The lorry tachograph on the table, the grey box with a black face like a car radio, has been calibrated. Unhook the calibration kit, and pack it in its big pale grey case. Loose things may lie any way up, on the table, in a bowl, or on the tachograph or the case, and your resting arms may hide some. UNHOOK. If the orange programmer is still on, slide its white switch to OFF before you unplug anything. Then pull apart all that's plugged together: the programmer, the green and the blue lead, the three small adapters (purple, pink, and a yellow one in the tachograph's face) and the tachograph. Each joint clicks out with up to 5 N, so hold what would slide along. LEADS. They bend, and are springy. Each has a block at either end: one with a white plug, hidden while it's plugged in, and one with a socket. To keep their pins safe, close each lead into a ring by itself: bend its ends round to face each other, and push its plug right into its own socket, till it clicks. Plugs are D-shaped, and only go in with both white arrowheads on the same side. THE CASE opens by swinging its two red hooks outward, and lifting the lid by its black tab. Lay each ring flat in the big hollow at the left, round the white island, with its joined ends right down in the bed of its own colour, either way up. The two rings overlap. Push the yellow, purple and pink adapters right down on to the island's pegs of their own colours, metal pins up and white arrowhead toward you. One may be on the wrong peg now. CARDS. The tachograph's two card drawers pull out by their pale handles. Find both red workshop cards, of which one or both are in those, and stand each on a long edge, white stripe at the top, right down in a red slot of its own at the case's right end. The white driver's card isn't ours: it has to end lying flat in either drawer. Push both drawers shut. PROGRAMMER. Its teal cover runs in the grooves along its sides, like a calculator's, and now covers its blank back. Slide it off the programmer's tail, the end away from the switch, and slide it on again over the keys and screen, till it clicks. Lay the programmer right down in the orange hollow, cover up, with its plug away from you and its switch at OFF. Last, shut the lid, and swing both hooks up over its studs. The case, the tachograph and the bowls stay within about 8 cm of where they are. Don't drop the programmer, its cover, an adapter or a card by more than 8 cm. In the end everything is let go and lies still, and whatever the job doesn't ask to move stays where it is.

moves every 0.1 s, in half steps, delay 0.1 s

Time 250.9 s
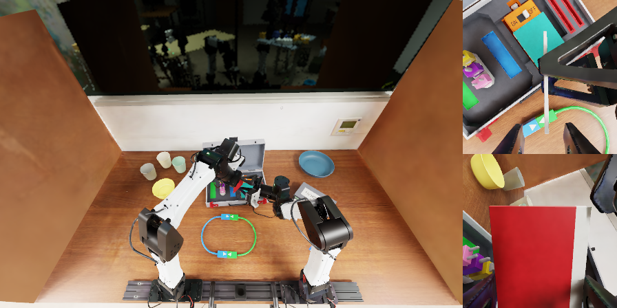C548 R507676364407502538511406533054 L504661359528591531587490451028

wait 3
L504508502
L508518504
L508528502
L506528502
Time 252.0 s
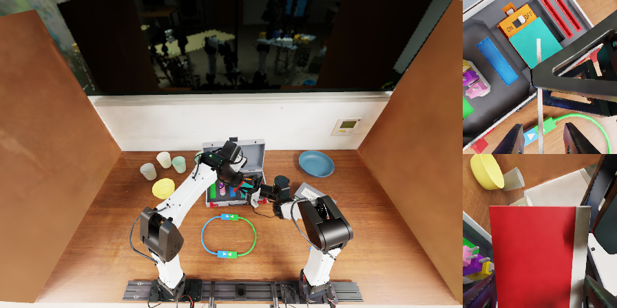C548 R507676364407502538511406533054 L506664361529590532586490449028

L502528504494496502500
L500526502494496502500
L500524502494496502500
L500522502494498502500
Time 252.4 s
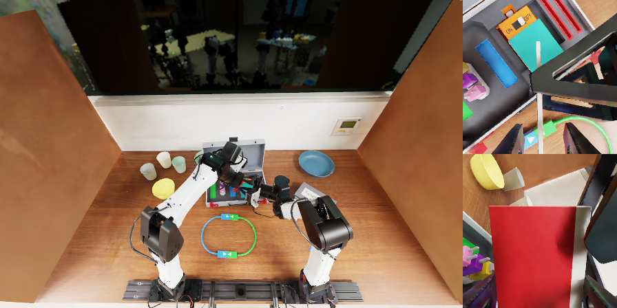C548 R507676364407502538511406533054 L507665361530590533586490449028

L500520502494498502500
L500520502494498502500
L498518502496498502500
L498514502
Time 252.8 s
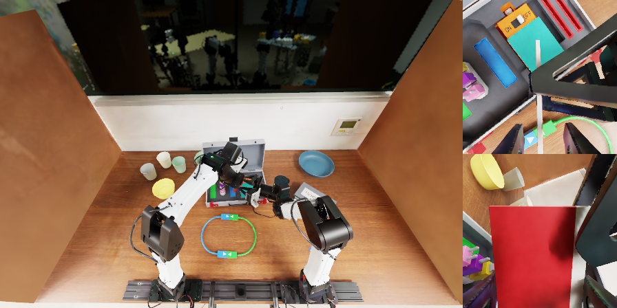C548 R507676364407502538511406533054 L507666361529590532586490449028

L498506502
hold
hold
hold
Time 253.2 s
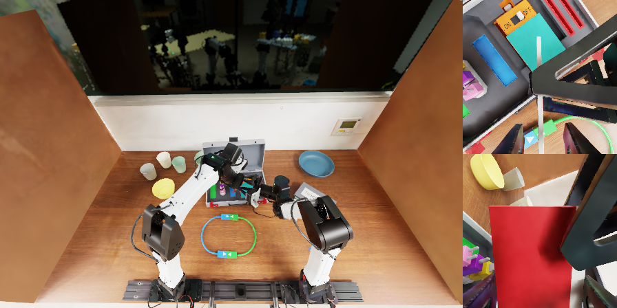C548 R507676364407502538511406533054 L507668361529591531586490450028

L500500502500498500473
L500500502500498500473
L500500502500498500493
R498500498500500500507
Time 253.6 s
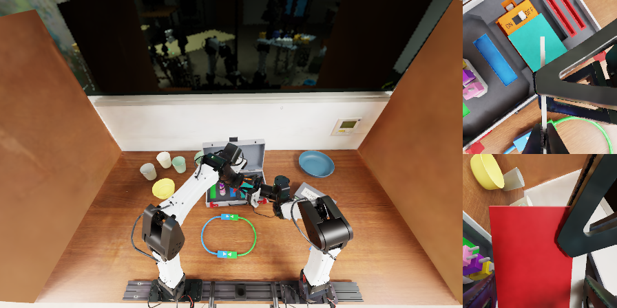C548 R507676364407502538511406533054 L507668361529591531587489451003

hold
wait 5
R500500500500500500524
R500500500500500500524
R500500498500500500513
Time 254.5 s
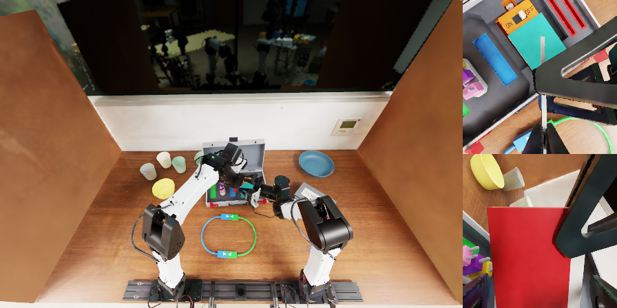C548 R507676364407502538511406533071 L507668361528591530587489451003

L500492498
L500492498
L500492500
R518500491 L500492500
R537500484 L500492500
R553500476 L500492498
R557492469 L500492500
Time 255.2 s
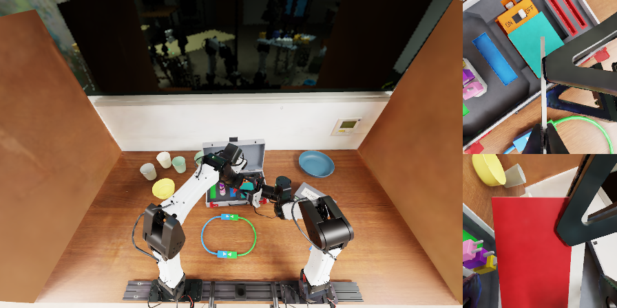C548 R511678364408504540511407535077 L507669361528591530587489451003

R558490461488510503500 L512498507504496500499
R558498453468522507500 L523504513506490500499
R560504453454532510500 L531510519508484500499
R564504463449540512500 L531518523508478502499
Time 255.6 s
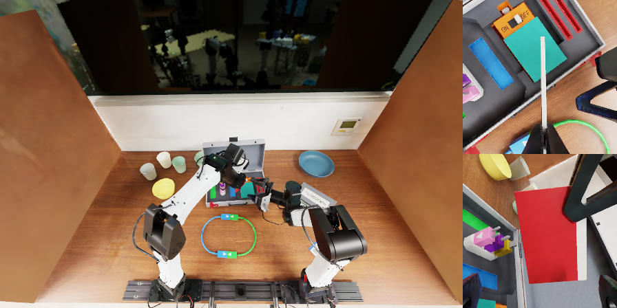C548 R520679358411508545515412545077 L510668362529590532587489451003

R567508471445546514500 L527526527506474504499
R569510471445550514500 L525530529506474506499
R571510473447552514500 L525526531506472504499
R571510473447552514500 L526520535508472504499
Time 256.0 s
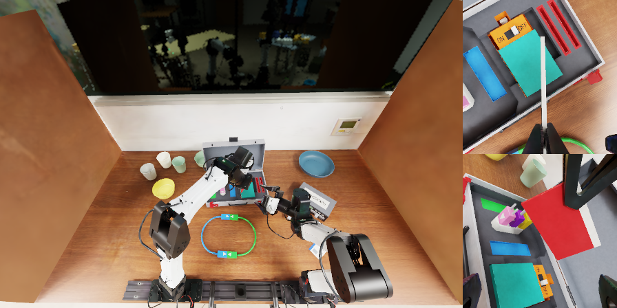C548 R530681351423521560532431565077 L515671364526589537590491458003

R573512473449554516500 L528516535510472502499
R573514471451554516500 L528514535512472503499
R571516471451556518500 L527516533512472503499
R571518471451556518500 L526516535510472504499
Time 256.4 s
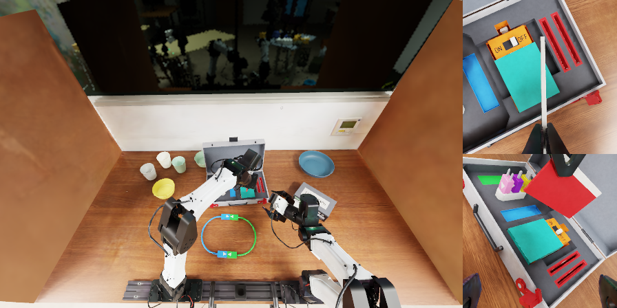C548 R540683346439537570554455572077 L521674367521588543594493467003

R571516471453556518500 L526516535510472504499
R571508475457558516500 L526518535512472505499
R569496479461558516500 L525520533512472505499
R571488483465560514500 L525518533512472503499
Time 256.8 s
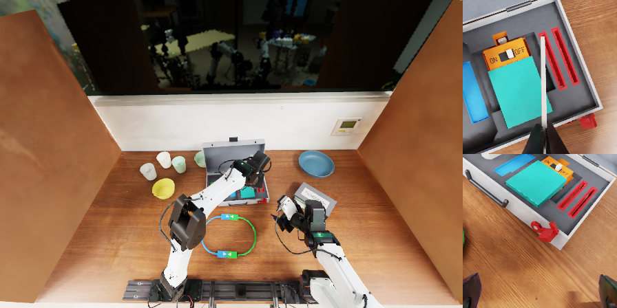C548 R550690338456557569576482563077 L526677371515586548597496477002

R573488483465560514500 L526516535512472503499
R571492481465560514500 L526516535512472503499
R571492481467562515500 L527518533512472503499
R571492479467562513500 L523522531512472505499
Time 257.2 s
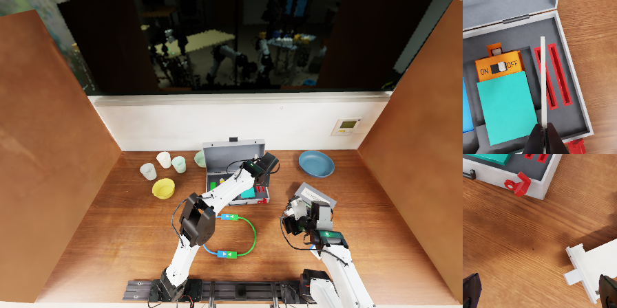C548 R561692332473572563592502538077 L532679375510584553599497487002

R571494477467562513500 L523522529512472505499
R571498477465562510500 L523522529512472505499
R571502475465562510500 L523522529512472505499
R571504473466564508500 L521524529512472505499
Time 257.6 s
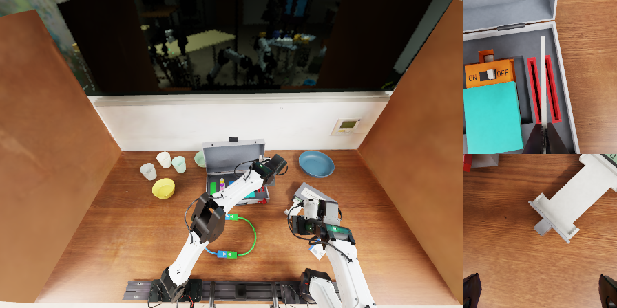C548 R572694326487585551599513504077 L538682378503582557600498497002

R571504473466564506500 L515526527510476504499
R573504471466564506500 L509528522510480502499
R575504469466564504500 L501526518508484502499
R576506467466562502500 L499524514508488502499
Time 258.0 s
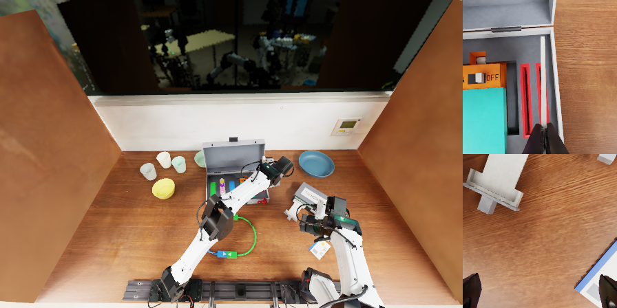C548 R582697320496595532593515468077 L541686380498581559600499505002

R574508467466562500500 L501524514508490502499
R574508465464562500500 L500530510506492504499
R570518467466558500500 L494540506504494506499
R565528471470552499500 L492548504502494508499
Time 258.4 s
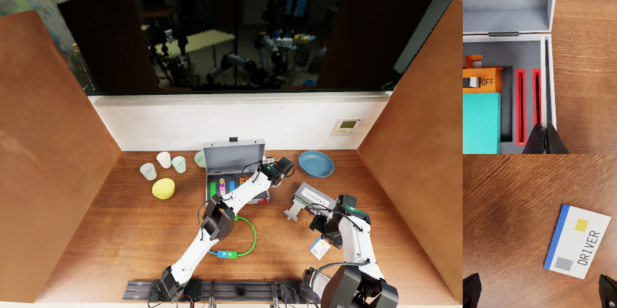C548 R593700314500599511577507436077 L542686382499579562600496508002

R543544482482534497500 L486552499497494512499
R526552491492520496500 L488544501500494508499
R512538495496508496500 L490542502500494508499
R499526484492504502500 L486540497500494510499
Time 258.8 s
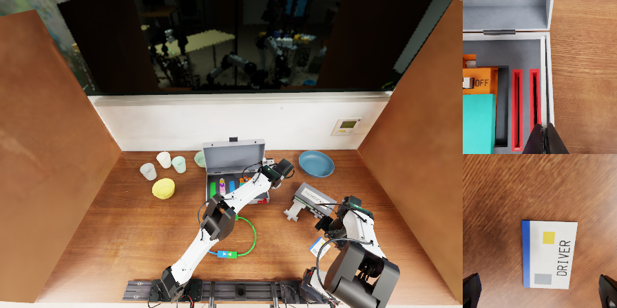C548 R600706312502600501564500423077 L543689382498578562600496508002

R501512488 L486532499500496510499
R500510492 L486532499500496510499
R500510492 L488528499500496508499
R500510492 L488526499500496508499
